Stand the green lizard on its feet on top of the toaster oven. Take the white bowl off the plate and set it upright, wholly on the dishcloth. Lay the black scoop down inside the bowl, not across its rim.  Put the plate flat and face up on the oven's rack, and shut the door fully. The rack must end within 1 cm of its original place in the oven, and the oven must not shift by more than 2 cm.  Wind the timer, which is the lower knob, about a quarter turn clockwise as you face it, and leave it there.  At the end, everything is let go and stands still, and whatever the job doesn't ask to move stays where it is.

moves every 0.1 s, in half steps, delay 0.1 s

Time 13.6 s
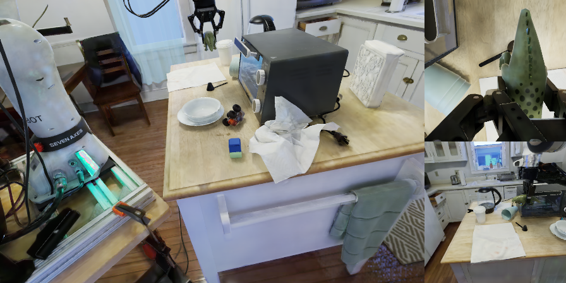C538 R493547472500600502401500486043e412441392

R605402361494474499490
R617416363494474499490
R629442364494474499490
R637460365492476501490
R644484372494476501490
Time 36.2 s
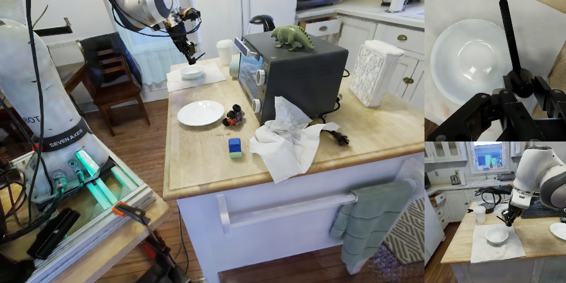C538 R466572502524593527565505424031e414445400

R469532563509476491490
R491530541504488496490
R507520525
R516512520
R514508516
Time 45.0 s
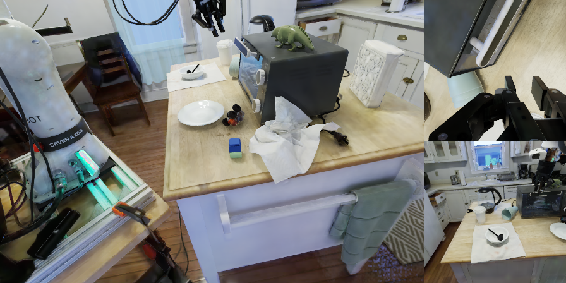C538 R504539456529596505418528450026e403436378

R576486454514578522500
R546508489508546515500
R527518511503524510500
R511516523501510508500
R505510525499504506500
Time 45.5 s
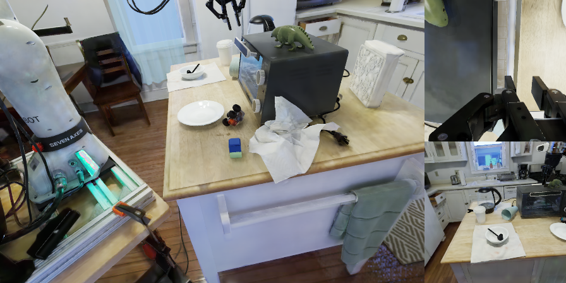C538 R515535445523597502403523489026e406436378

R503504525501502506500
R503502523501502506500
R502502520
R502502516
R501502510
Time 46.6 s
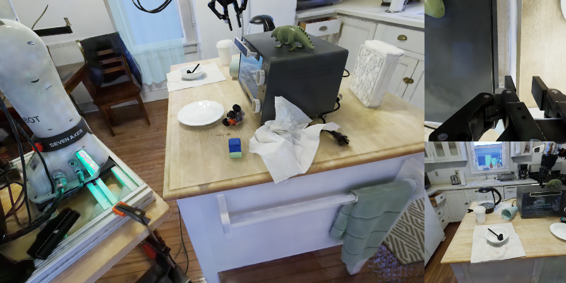C538 R516536449520598502402520492026e409438381

R498498498
R496498498
R496498500
R496498500
R496498500
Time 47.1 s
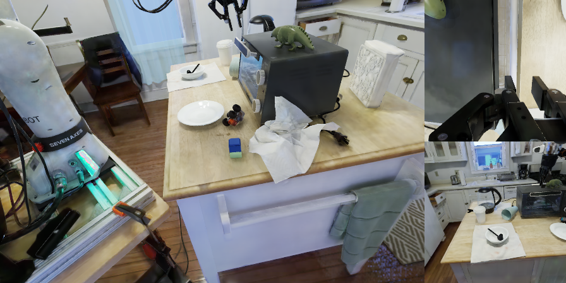C538 R516536448520598502402520491026e409438381

R496498500
R496500498
R496500498
R496502498
R496502498
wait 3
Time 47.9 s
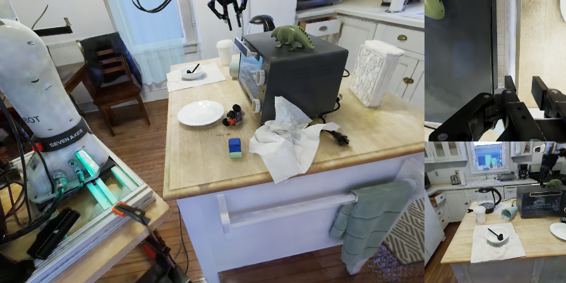C538 R515535448520598502402520491026e408437381

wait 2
R506520503
R512540503
R518562504
R525576507
R529576509
R529570509
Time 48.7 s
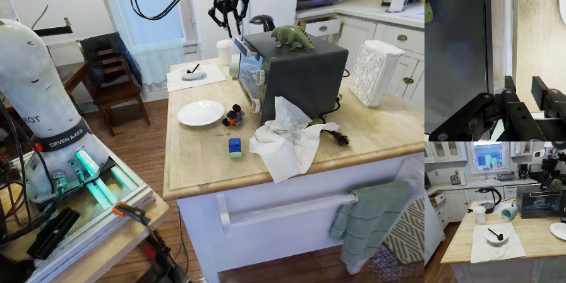C538 R515542447519598501402519491026e410438382

R509552507501500490500
R489536505502502484500
R458528501503504474500
R432522496502508468500
R402530493504510464500
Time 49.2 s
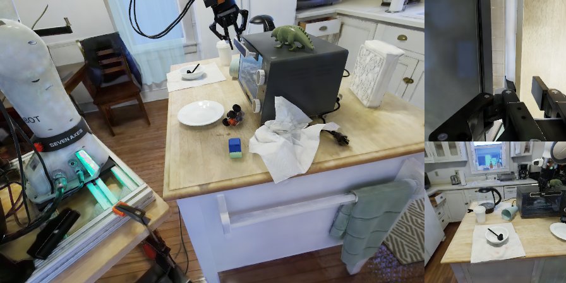C538 R515551448526597501404526491026e411439384

R384538491507510461500
R382548490509510461500
R386556491509510461500
R398562494508508463500
R432544498509506473500
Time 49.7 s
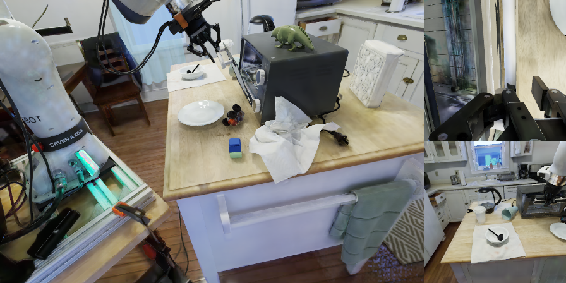C538 R496560445549587498413549495026e403436377

R444546499509506473500
R458546501509508473500
R464552502506508468500
R471554503503508470500
R479552508503506472500
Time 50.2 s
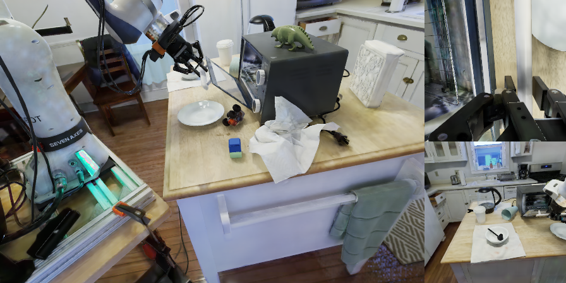C538 R484570443563578498422563499026e402436379

R491542511503506478500
R497532512504504482500
R504518515504502486500
R508506515503500490500
R512498516503500492500
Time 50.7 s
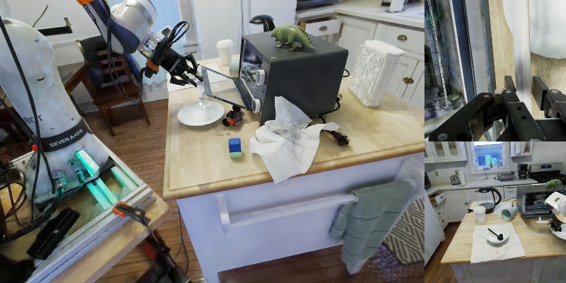C538 R480578443570572496428570501026e404437385

R514496516503500492500
R514494516505500493500
R514494516505500493500
R514494516503500494500
R513494514
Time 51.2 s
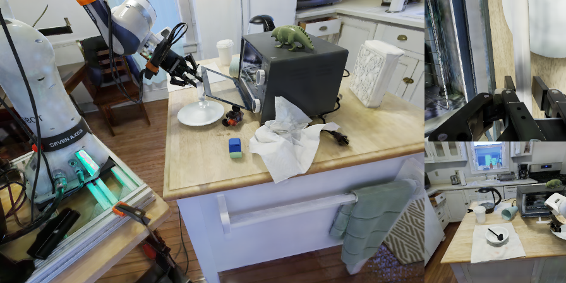C538 R480578443571571496430571502027e404438386

R513494514
R513496512
R511496509
R509498507
R507498505
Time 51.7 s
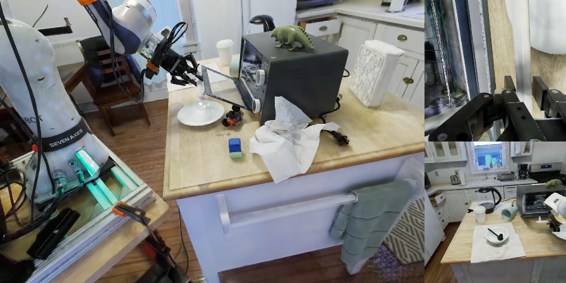C538 R480577444572570497431572502027e405438386

R506500503
hold
hold
R500502496
R500502496
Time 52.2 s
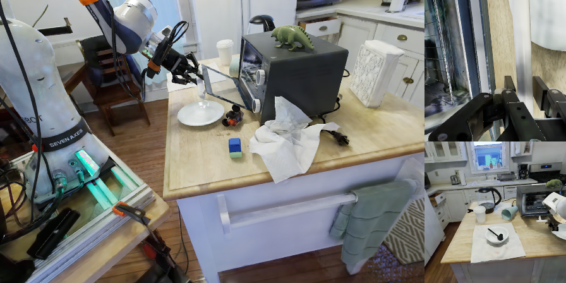C538 R481577445572569497431572502027e405438387

R500502496
R498506496
R496510496500500498500
R496512496
R495514493500502496500
R493514493
R493514493
R495510493
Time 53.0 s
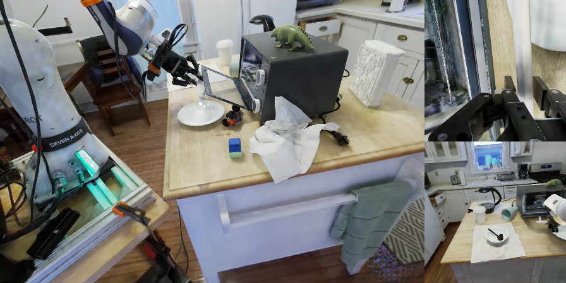C538 R481579445573568498432573503027e406438388

R495506495
R496504496
R496502496
R496502496
R496502496
R496502496
R496502496
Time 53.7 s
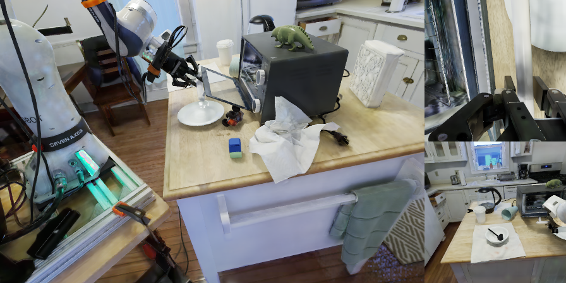C538 R481579445573568497432574503027e406439389

R496502496
R496500496
R496500496
R496500496
R496500496
R495504495498500498500
R495506495
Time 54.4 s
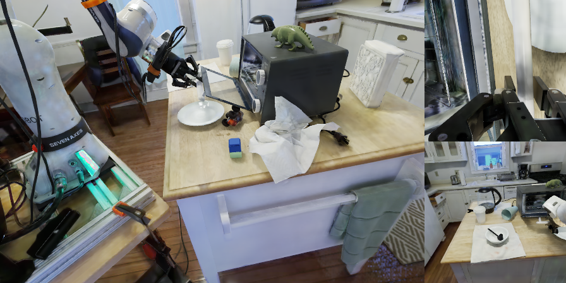C538 R481580445574567497433574503027e406439389

R494508497
R494510499500500498500
R494510499
R496510502
R496508502
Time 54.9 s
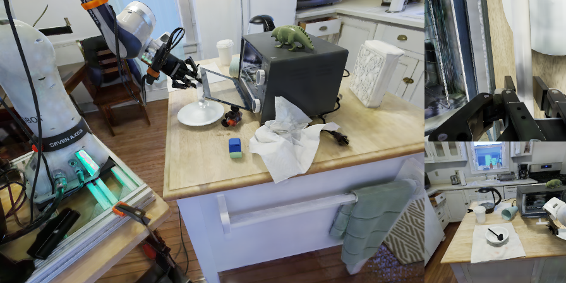C538 R480581444575566496434575503027e406439390

R498504502
hold
hold
hold
hold
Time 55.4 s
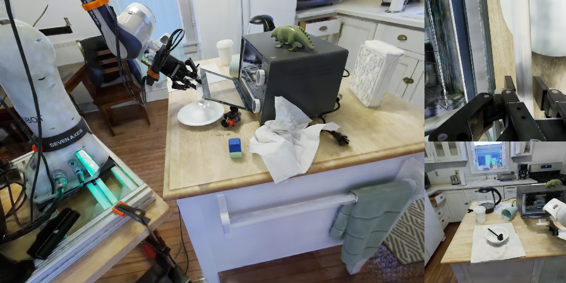C538 R480581444575566496434575503027e407439391

hold
R500500482500504498500
R502500462500508498500
R505500436500510500500
R508496418500512500500
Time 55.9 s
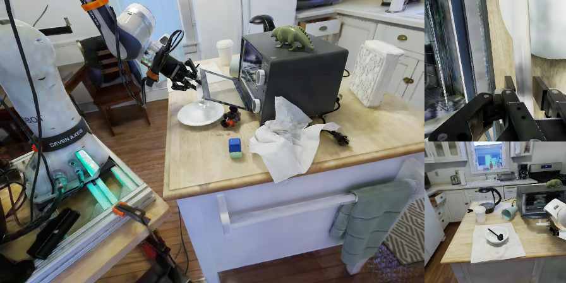C538 R480582442575566495435575504027e407439391

R511492407500514500500
R511486405500516500500
R510484417500514500500
R508484430502510500500
R506484450502508500500
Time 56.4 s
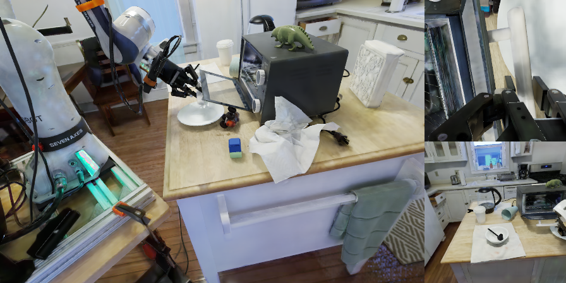C538 R481583429575566489435575508027e406438388

R506484466
R505484476
R506486483
R506488483
R506488483
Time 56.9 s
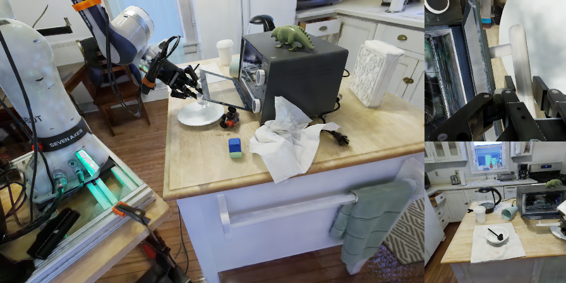C538 R481583426575565488435576510027e406438385

R504488484
R503490488
R503494494
hold
hold
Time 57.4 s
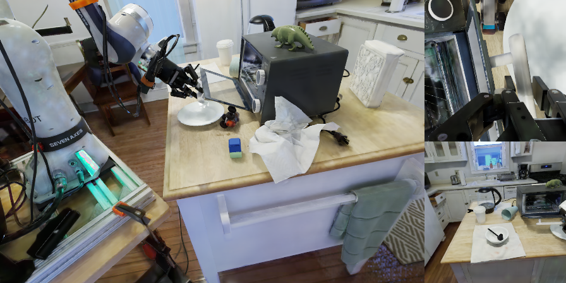C538 R482581424575565488436576512027e405437383

hold
R500504502
R500504502
R506486503501496508500
R511470505500494514500
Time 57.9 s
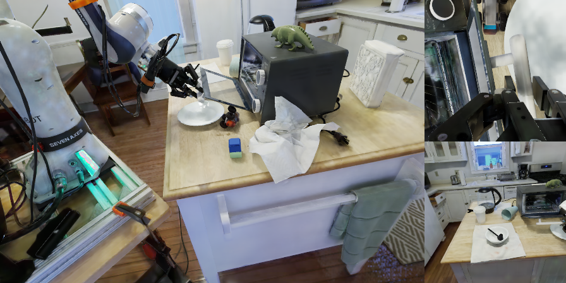C538 R482581424574566488435575510027e404437382

R525442507503492523500
R537416508505490527500
R555400510506488531500
R567392512506486533500
R575400513506484531500
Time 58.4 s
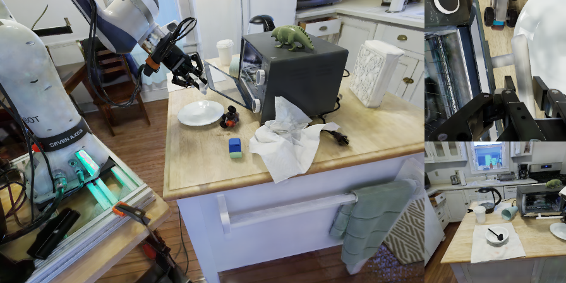C538 R486571424562578492422563507027e400435372

R577414515504484531500
R579432517502484532500
R578446521502484532500
R581458530500482534500
R585468532498482534500
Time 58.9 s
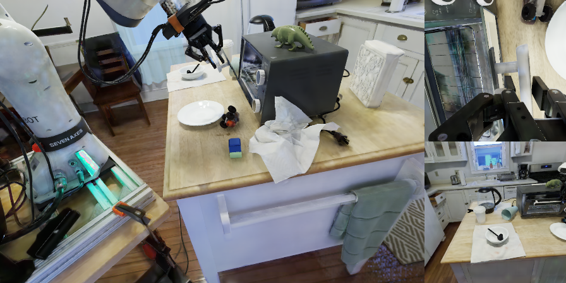C538 R501555423545589500411545503027e397434364

R580482536494484534500
R578494539492486531500
R570506540491488527500
R564512540489490525500
R552518538490492521500
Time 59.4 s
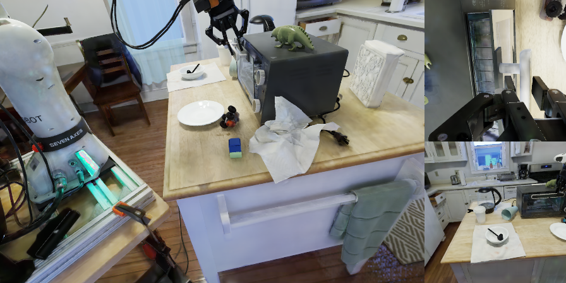C538 R515548424528596505404528495027e403435369

R540520539490492517500
R524524537492496513500
R508524535493498509500
R498524534495498509500
R494524532495498507500
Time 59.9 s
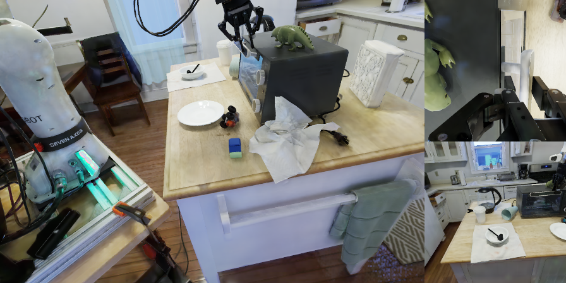C538 R522547425522598503403522492027e409437377

R492524531495500505500
R492524531495500505500
R495522530495500505500
R495516524
R498508516
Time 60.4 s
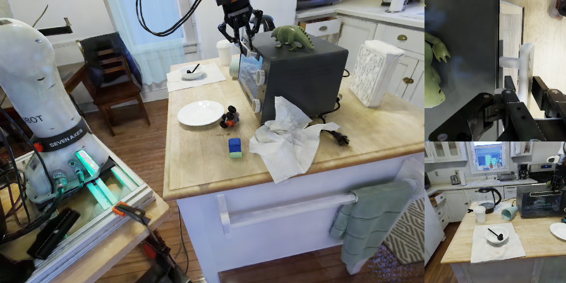C538 R522549427520598502403520490027e410438379

R499504510
R499502508
R499502506
R499502506
R499500506
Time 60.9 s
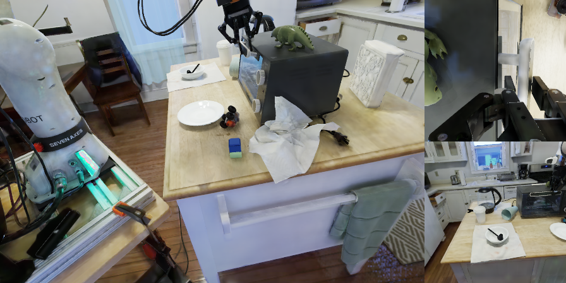C538 R522550428519598501402519490027e411438380

R500500504
hold
hold
hold
hold
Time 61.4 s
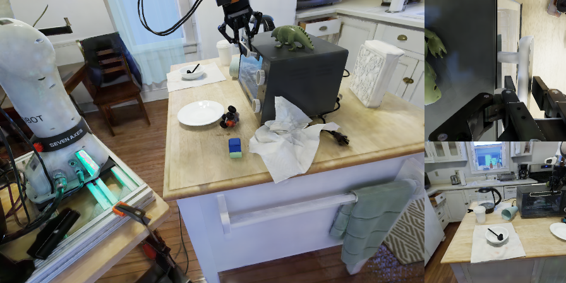C538 R522550428518598501402518491027e411438380

R496478502
R492458501
R484434502500502498500
R474414499498504496500
R447438504493518489500
R420472511488530482500
R397518520483542474500
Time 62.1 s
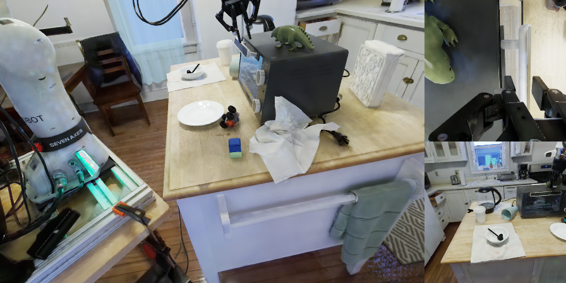C538 R520541431523597499403523496027e408437377

R382548527481548472500
R408546515486538478500
R410552514485540474500
R440532497488530480500
R427544504483540474500
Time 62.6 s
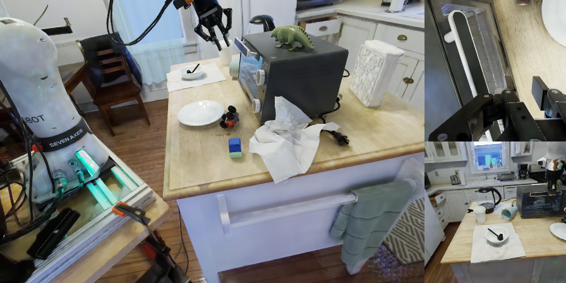C538 R504548439535592482409538519027e404436377

R410562516478552467500
R424554513481544472500
R408570528476552465500
R402580531473564459500
R388590541467576452500
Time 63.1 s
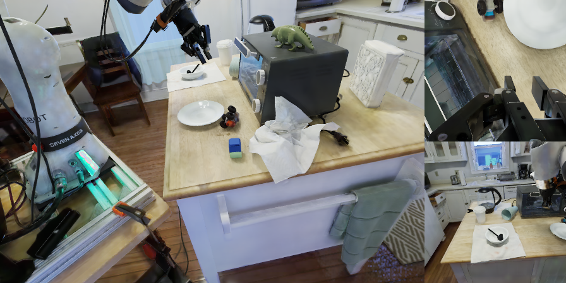C538 R487559444540583462426554540027e404439388

R388600549464576449500
R390608550464578449500
R427598526471564458500
R460586501475550469500
R491550489484532482500
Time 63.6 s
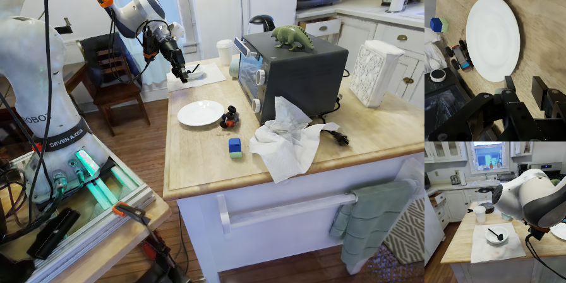C538 R464578451537562431467578553027e406452416

R508516485489518491500
R512492487495510495500
R507480489496506498500
R503480488496506500500
R502482486496504500500
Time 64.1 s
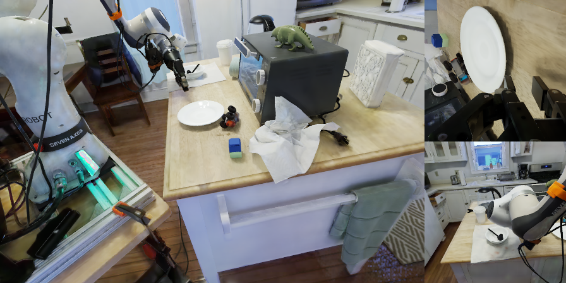C538 R464584451534557425477582552027e407460424

R502486486
R501490490
R501492492
R498494496
R498496496
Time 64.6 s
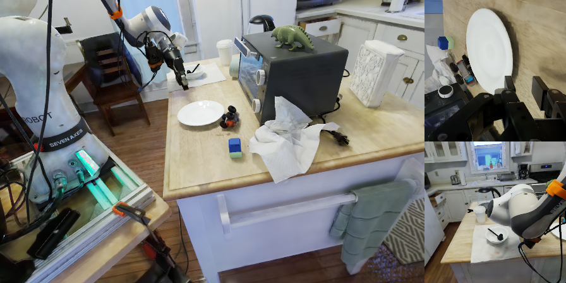C538 R464583450533556424479583551026e408460424

R498500496
R498500496
R498502496
hold
hold
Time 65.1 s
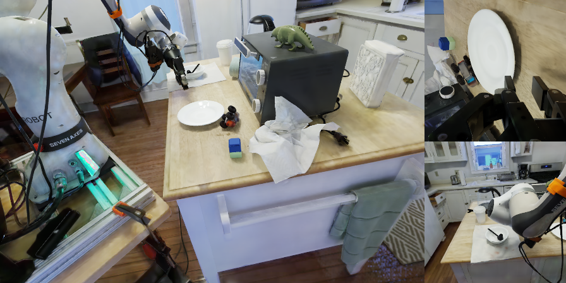C538 R464582450533556424479583551026e407459424

hold
hold
R500502504
R500502504
R500502504
R500504502
R500504502
R500504502
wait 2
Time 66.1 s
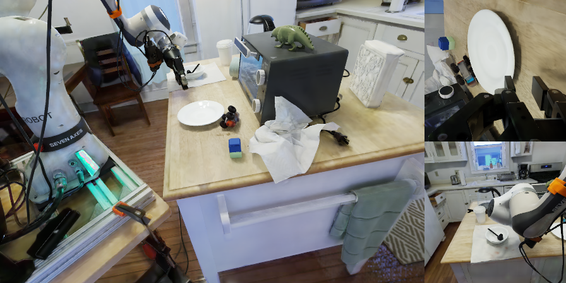C538 R464582450533556424478583551026e408459424

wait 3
R505518489
R511536477
R516550464
R521558456
R527554455
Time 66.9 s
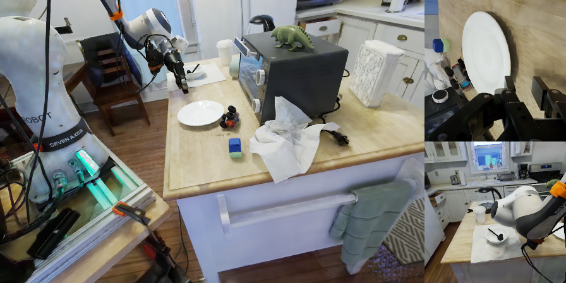C538 R464586446531557424476582552026e409460424

R529548455497500494500
R531534455497498494500
R533524456499498494500
R534512454499498492500
R534504452499498492500
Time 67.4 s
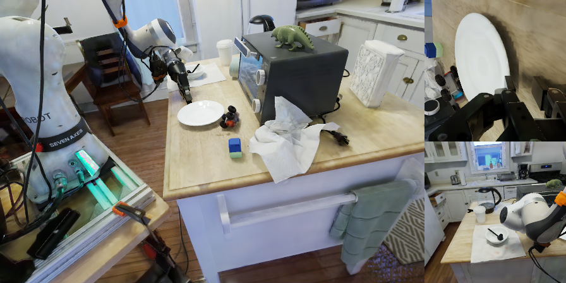C538 R467594438531557424475582552026e411461424

R530504453501500494500
R527506455
R520510468
R514514480501498494500
R509514491501498494482
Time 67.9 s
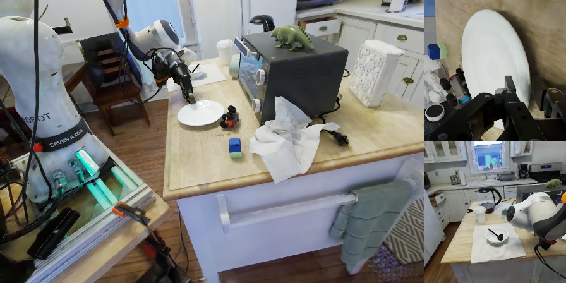C538 R471594431530557423476582552026e412459422

R506516497501498494482
R508514497499498494477
R510508499499498494487
R512504501499498494494
R512504501499498494494
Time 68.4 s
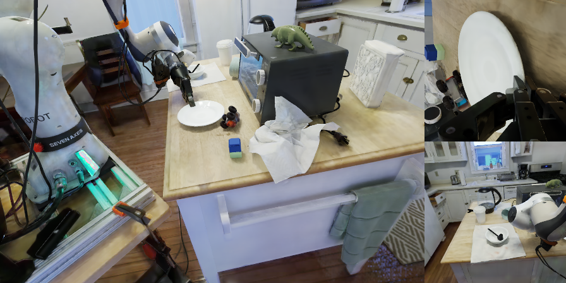C538 R470595431531558424476582552006e412459422

R512504501499498494494
R512504501499498494494
R512504501499500494494
R510504501
R508506501
R505502507489500493494
R503496512481500490494
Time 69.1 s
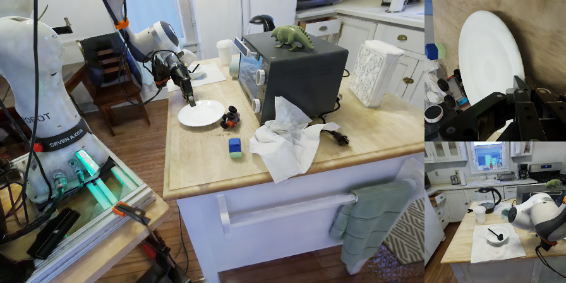C538 R471595431532557424477582552006e412460422

R498480520473500487494
R495462530470500484495
R497424540477494487495
R501388546485488490500
R508342549491482495500
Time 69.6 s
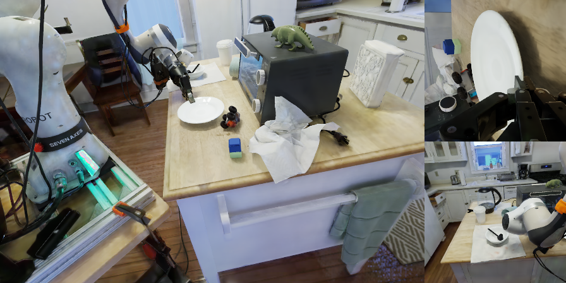C538 R470591434536546419481589542003e410462426

R513308548492476497500
R515290546496472502496
R513288540496470502496
R520300537496466504496
R526314533494464503496
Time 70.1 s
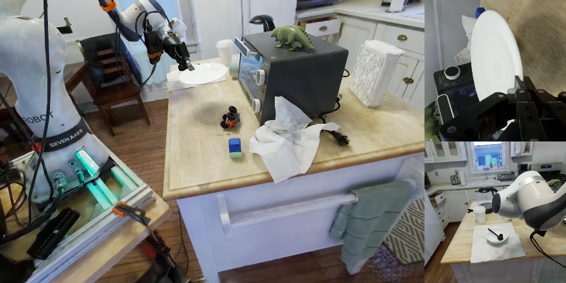C538 R475562446550544426477590538003e404452416

R540340533494464503496
R554362535494464503496
R574392537494462503496
R591418545494460503497
R613448551496458504497
